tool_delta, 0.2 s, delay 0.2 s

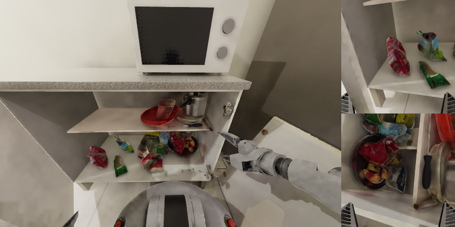R 276 401 356, -21 53 82, -13 -85 52, 119. L -437 539 102, -34 43 84, 94 16 30, 120. Base. Camera 813, 0 51 86, 100 0 0

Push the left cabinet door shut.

R500500500500500500501 L523536512499503500499 B500500500
